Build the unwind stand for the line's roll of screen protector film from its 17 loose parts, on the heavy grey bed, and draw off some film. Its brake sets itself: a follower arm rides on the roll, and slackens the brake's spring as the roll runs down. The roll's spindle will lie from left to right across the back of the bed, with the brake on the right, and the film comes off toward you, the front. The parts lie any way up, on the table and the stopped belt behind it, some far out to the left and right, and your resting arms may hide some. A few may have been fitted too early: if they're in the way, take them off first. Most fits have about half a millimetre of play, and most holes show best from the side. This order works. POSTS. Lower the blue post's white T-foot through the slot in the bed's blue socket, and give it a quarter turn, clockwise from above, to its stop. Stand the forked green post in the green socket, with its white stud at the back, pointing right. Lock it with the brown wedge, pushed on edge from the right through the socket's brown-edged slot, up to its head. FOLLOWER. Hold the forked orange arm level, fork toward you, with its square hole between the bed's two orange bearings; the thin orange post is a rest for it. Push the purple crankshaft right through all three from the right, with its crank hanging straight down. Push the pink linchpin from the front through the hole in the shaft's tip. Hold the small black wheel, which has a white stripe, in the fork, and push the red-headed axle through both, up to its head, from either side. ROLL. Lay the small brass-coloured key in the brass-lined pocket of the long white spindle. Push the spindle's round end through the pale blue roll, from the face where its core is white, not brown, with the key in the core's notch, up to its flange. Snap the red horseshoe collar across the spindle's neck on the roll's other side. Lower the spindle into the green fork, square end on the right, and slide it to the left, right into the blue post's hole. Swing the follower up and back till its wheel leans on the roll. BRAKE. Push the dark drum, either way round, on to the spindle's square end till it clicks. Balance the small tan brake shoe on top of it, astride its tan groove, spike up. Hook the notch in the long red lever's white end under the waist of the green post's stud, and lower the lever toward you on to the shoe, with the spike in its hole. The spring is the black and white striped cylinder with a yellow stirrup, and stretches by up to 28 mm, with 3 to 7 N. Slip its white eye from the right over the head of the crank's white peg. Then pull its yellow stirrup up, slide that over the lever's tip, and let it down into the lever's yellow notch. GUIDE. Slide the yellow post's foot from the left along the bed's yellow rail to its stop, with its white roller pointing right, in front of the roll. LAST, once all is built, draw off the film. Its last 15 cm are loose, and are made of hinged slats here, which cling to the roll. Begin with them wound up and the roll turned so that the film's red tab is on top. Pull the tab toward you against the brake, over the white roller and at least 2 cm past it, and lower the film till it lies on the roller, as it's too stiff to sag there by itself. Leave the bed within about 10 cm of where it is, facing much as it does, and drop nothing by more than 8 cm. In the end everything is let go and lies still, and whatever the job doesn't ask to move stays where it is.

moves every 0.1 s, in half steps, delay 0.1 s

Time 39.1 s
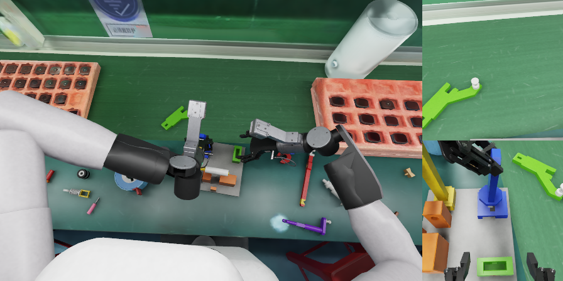C571 R524681312428568515521501598069e602633228 L493673318510576564599499486030e419586290

L502512492e526482504
L502510498e524476505
L500502502
L500504502
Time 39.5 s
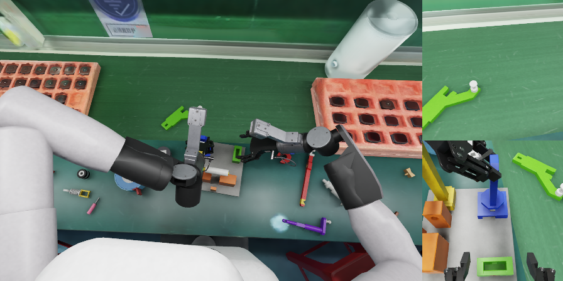C571 R524681312428568515521501598069e602633228 L494675318510573567599499486030e423585291

L500508500
L502510500
L500512500e512494501
L502508502e512490501
